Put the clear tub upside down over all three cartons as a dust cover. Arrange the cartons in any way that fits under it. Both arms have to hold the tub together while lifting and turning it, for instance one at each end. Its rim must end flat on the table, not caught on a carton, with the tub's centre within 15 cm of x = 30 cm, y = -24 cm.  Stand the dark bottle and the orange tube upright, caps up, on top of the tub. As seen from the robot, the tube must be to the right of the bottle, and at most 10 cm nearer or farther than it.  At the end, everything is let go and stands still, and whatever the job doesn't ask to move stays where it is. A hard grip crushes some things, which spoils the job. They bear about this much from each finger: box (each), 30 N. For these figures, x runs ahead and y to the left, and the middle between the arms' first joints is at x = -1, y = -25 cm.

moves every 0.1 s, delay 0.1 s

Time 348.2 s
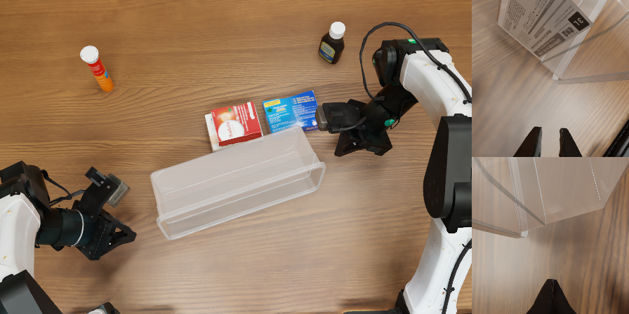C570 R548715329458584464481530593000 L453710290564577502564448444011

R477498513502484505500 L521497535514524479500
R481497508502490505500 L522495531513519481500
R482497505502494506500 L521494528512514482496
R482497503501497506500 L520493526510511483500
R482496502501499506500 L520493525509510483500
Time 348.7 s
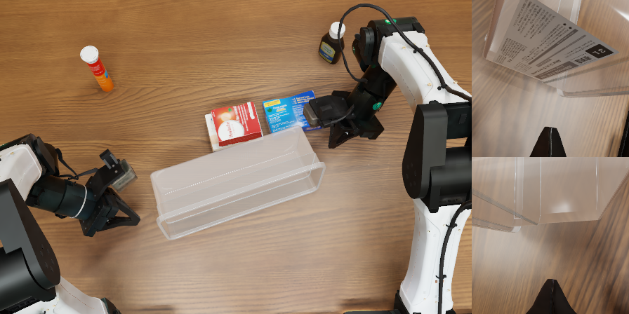C570 R547715332465584459467530590000 L455715296572568485541441430000

R482496501500499506500 L519492524509508484500
R482496501500500506500 L519492523509506485500
R483496501500500506500 L518491520509503486500
R487497501500501506500 L518491520508503486500
R492498501500502504500 L519492520507503486500
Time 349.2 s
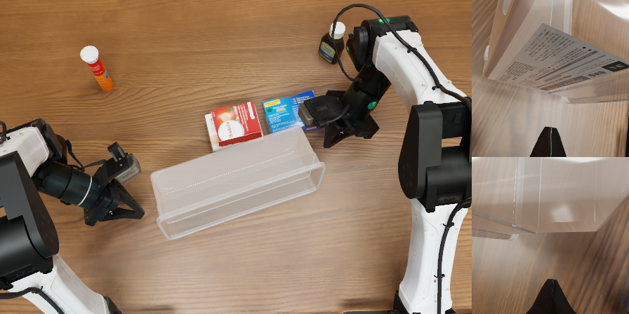C570 R543715332463583459465529589000 L456716298574563478530440426000

R496499501 L519493521507504486500
R498500501 L518492518506502487500
L517490517507500488500
L516489516507498489500
L516489516506498489500
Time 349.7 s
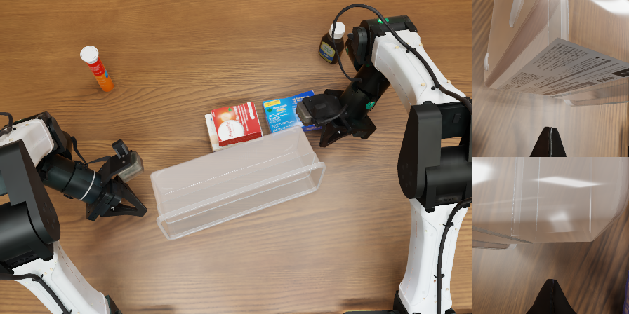C570 R542714332461582459465528589000 L456717300574562474525439425000

L516489516506498489500
L516489516506498489500
L515490513505497490500
L512491510504496491500
L509492509503496493500
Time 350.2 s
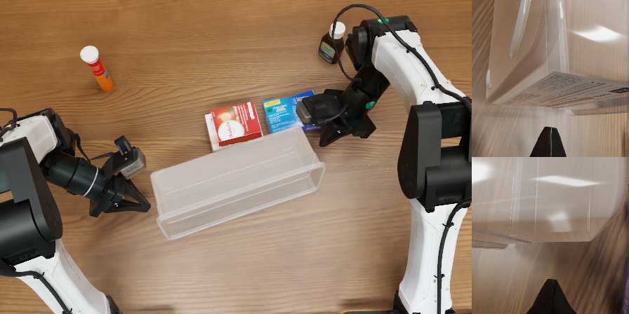C570 R542714332461582459465528590000 L459716302577559476521441422000

L506494507502497495500
L504496505501497497500
L502498502
hold
hold
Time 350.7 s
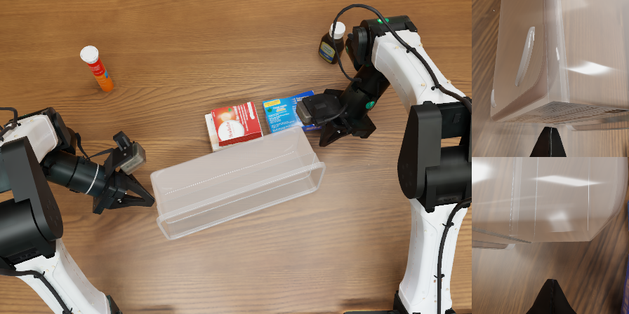C570 R542714332461582459465528590000 L461714304581555479520441422000

hold
hold
hold
hold
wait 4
R495500498500499500500 L500501497
